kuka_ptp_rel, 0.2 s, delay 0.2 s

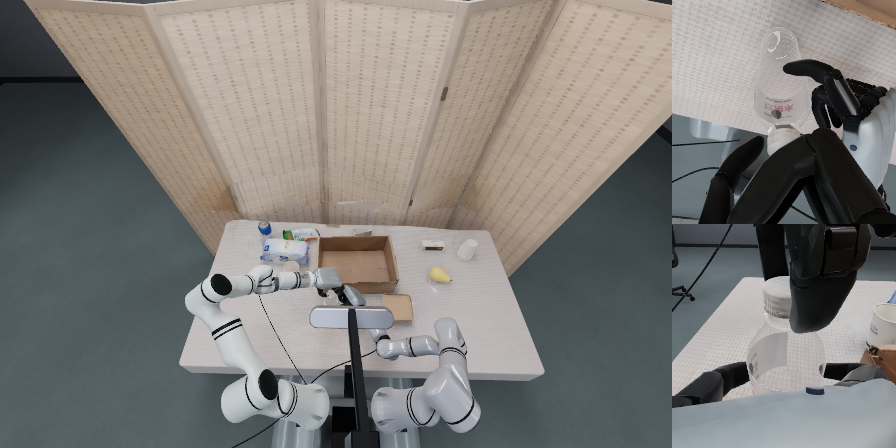R joints 48 -112 20 -88 -49 59 -14, 379 79 134, -11 95 -31, 99 12 0, 55, tips -1 97 123, -13 139 143, -18 80 87, -32 84 75, -49 86 65. L joints -71 -56 -7 -90 125 32 -33, 381 80 198, -37 -15 -92, 37 -93 0, 34, tips 17 94 120, 41 123 143, 31 82 79, 47 86 69, 60 82 57. Camera -82 24 1229, 62 4 -78, 5 -100 -1

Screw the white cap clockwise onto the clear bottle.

R: GRIP(47.6)
L: PTP_REL {A1 0.09, A2 -0.05, A3 -0.07, A4 0.11, A5 0.24, A6 0.10, A7 0.10}
L: GRIP(14.2)
L: SET_thumb({thumb_x -0.5, thumb_y 0.7, thumb_z -1.3})
